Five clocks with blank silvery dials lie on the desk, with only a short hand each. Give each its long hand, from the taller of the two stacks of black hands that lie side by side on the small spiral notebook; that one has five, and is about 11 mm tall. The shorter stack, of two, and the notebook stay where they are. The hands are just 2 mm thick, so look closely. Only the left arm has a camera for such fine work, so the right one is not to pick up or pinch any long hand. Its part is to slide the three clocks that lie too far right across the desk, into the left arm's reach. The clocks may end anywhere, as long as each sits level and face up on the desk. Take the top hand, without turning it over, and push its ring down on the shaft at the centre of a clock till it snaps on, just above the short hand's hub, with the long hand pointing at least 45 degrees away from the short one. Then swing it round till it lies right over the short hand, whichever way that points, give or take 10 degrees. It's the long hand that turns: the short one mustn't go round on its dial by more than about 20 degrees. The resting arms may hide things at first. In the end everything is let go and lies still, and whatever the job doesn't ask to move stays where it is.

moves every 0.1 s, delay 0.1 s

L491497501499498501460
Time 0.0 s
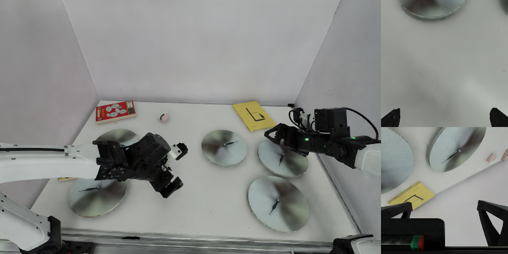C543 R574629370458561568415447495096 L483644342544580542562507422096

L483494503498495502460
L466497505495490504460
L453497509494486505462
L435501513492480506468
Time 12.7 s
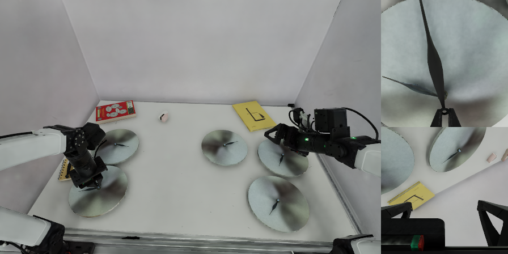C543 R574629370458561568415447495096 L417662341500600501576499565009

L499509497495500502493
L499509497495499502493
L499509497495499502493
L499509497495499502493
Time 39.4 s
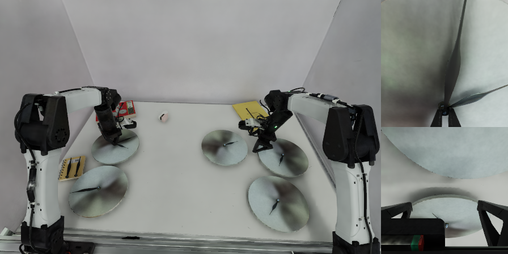C543 R566660393460592503490499401096 L415666394498600498559500419009

L500501500500500500493
L500501500500500500493
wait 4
L500508497499500498493
L499515493498500497493
L500515492497507497493
L501514491497515497493
L501514491496527496493
L501514491496537496493
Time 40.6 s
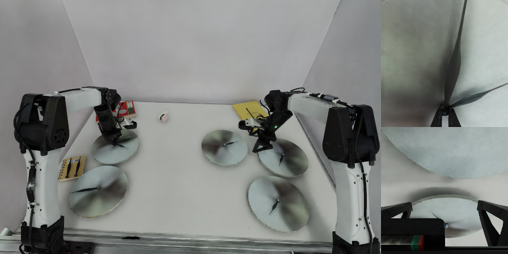C543 R566660393460592503490499401096 L414666394498600499552500414009

L501514491495546496493
L501514491495552496493
L501514491495553496493
L501514491495553496493
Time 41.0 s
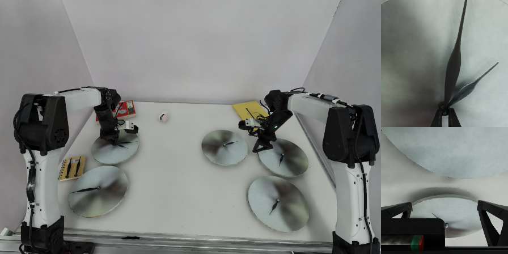C543 R566660393460592503490499401096 L414666395499600499512499401009

L501514491494546496493
L501514490494539496493
L501514491494527497493
L501514492495517497493
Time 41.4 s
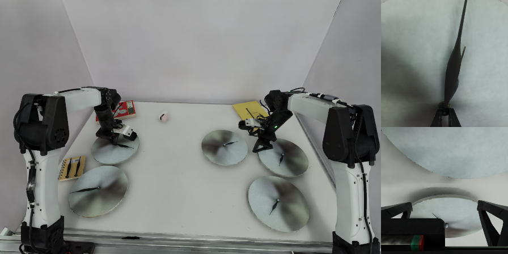C543 R566660393460592503490499401096 L414666395499600499474499403009

L501507495497509497493
L502499499500505496493
L502500498500503496493
L502500498499503497493
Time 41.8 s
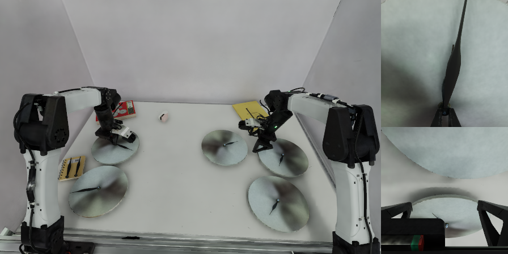C543 R566660393460592503490499401096 L414666395499600499468499405009

L502500498499502497493
L501500498499502497493
L501500498499501497493
L502500498499501497493
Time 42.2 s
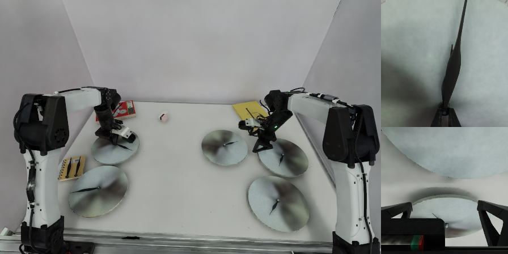C543 R566660393460592503490499401096 L414666395499600499467499406009

L501500498499501497493
L501500498499501497493
L501500498
L501500498
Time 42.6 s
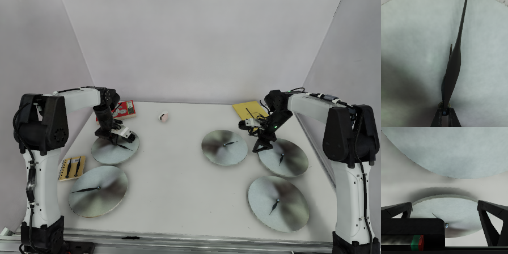C543 R566660393460592503490499401096 L414666395501600499466499406009

L501500498
hold
hold
hold
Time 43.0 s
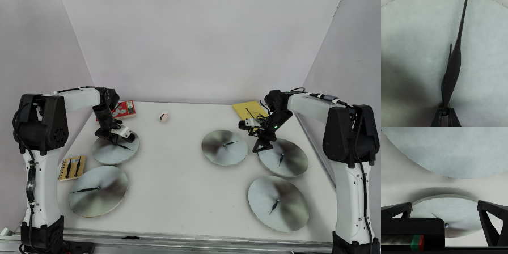C543 R566660393460592503490499401096 L415666395502600499466500406009

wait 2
R500505500 L499499499500499501531
R499511500 L499498499500499501531
R499519499 L499495499500499501526
R498528498500500501500 L499491499
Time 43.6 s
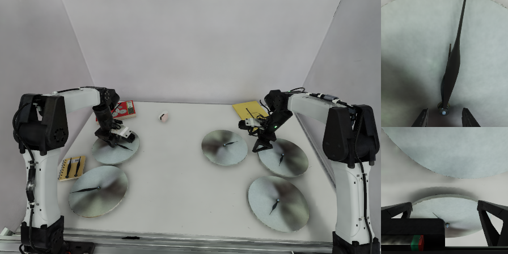C543 R565660394460591504490500400096 L415666395502600498466499406038

R497533496 L499484500
R495532498 L500476502
R494526500 L499462504503498500500
R493525499 L499449505504497500500
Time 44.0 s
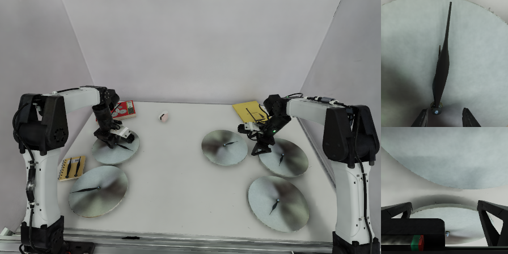C543 R565665394459591506490502401096 L415663393502600495466496406038

R494523495497500500500 L499456504504497500500
R492522493496499500500 L494463498503491501481
R490519492495499500500 L490472492503484501481
R488518493495499500500 L486480489503478501488
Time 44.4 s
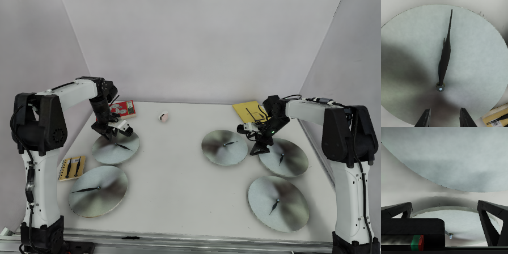C543 R565667395459591507490503401096 L415655393502600496469497405020

R487517493495500500500 L482485488503474501500
R487515495496500500500 L481490487503472501500
R486513496497500500500 L481493490504471502500
R487512498497499500500 L483495492505471502500
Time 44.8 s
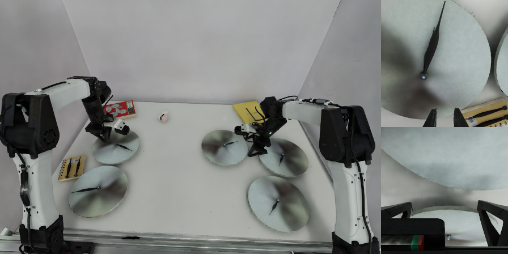C543 R562668394459591506490502400096 L410654387502600493491493401020

R487512499497498500500 L483494495506470502500
R484511500497496500500 L482494496507470502500
R482509500497494499500 L481494497507470502500
R473507499497491499500 L481495496507470503500
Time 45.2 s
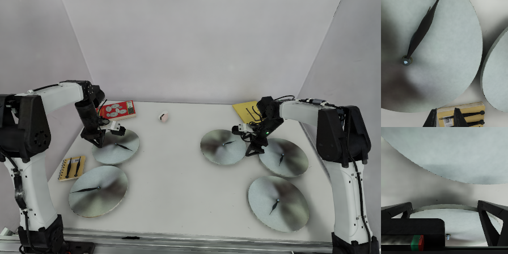C543 R559668396459591506492503400096 L405655381502600493516493402020

R466507497497488499500 L482495497507471503500
R458509494496485499500 L483495497507472503500
R454510490495484499500 L483495498507473503500
R463512488495487499500 L485494502507477503500
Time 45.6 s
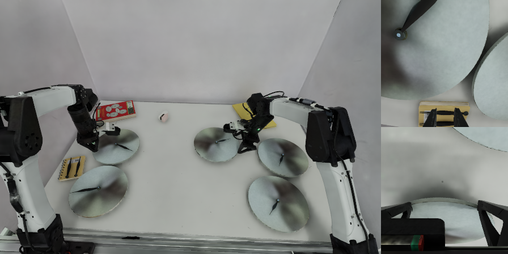C543 R547666398458591503503505400096 L402655376502600493539493408020

R463512483494489498500 L485495501506478503500
R462512480494490498500 L484495501506478503500
R466512483495492498500 L485496500506480503500
R462513480495493498500 L484495499506479503500
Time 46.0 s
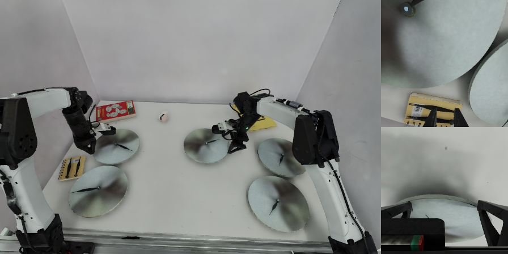C543 R535666396458591499513505401096 L399656374503600493555493417020

R462513478494495498500 L484495499506478504500
R468513482495497498500 L486495501506480504500
R465513480495499498500 L485496500506479504500
R464514478495501498500 L483496499506478504500
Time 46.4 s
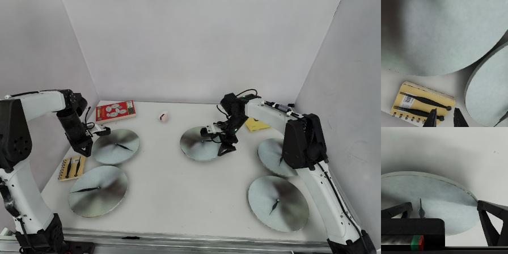C543 R524666391458591495519503402096 L396656371503600494568493427020

R469513482496502498500 L484496500505481504500
R465513481497504498500 L482496499505479504500
R463513480497505498500 L482496499505477504500
R470513485498505498500 L484497499505481504500
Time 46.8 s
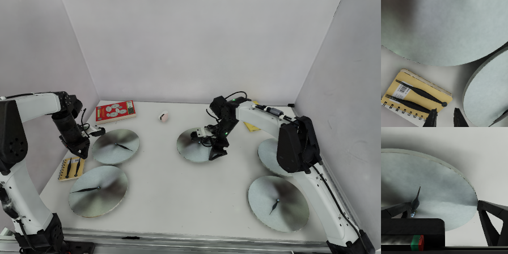C543 R515666386458591494517501402096 L393657368503600493580494440020

R471513485498505498500 L483496498505479504500
R473513487498506498500 L482497498506477505500
R482513493498506498500 L480498495505474505500
R488513496499504499500 L478498494505472505500
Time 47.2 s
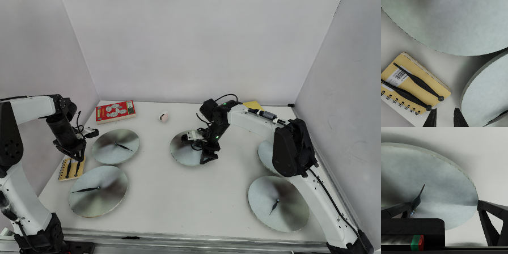C543 R507665381459591495513500401096 L390658364503600493590494456020

R493513499499503499500 L477498495505472505500
R497514500 L477498495505471505500
R498514499 L478500495505471505500
R498514498 L478501495505471505500
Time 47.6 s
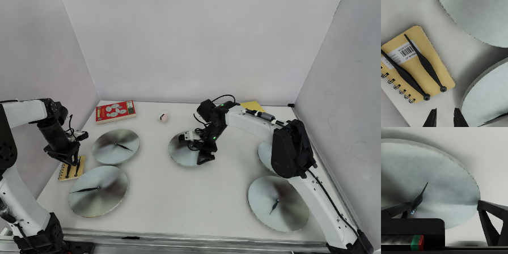C543 R505665381458591496511501401096 L385658360504600493598495480020

R499514497 L479504496505473505500
R499513497 L480506497504475505500
R500513497 L483507500505479505500
R501513496498499498500 L485507502505483505500
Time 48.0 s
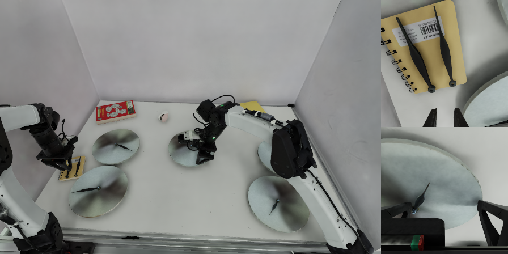C543 R505665382458591497510501401096 L382661356504600493600496502020

R501512496498499497500 L486507504505486505500
R502512496498499497500 L486507505505488505500
R502512496498499497500 L488504507505491505500
R503512496498499497500 L489505507505493505500
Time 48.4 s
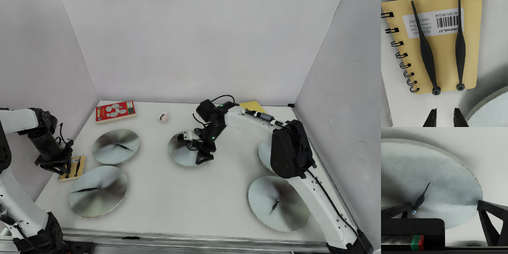C543 R504666382457590497511502401096 L381664354504600493599497512020

R503512495498499497500 L490506507505494505500
R503512496498499497500 L490507507504495504500
R503512496498499497500 L490507507504495504500
R503512496498499497500 L490508508504496504500
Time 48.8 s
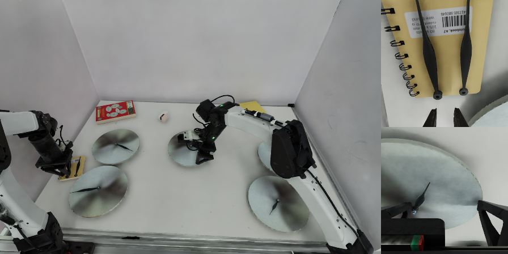C543 R504666382457590497511502401096 L380666354504600494599497514020

R503512495497499497500 L491509507503496504500
R502512495497499498500 L492508506503497504500
R503512495497499497500 L492505506502497504500
R503512495497500497500 L492505505502497504500
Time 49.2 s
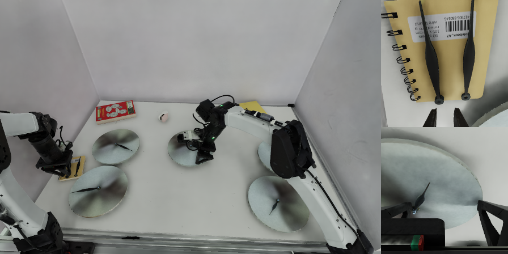C543 R504666382457590497511502401096 L380667355503600496599497514020

R503512495497499497500 L492504505502497503500
R504512495497499497500 L492504505502497503500
R504512495497499497500 L493503504501497503500
R504512495497500497500 L495502503501498502500
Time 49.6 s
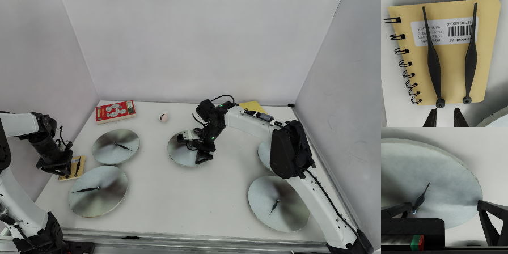C543 R504666382457590497511502401096 L379668356502600497599498516020

R504512495497500497500 L497501501
R504512495497500497500
R504512495497499497500
R505512495497500497500
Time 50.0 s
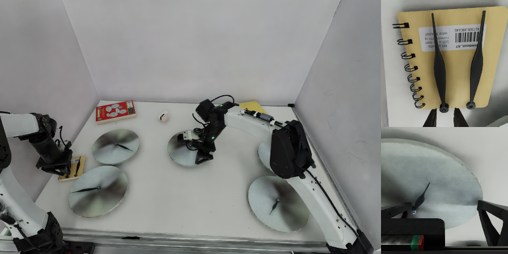C543 R504666382457590497511502401096 L378668356501600498599499517020

R504512495497499497500
R504512495497499497500
R506510495497500497500
R508508495497500497500
R511505495497500497500
R513503495497499497500
R515500496497499497500
R517497496497500497500
R517493496497500497500
R517489496498500497500
R516484495497499497500
R516478495497499497500
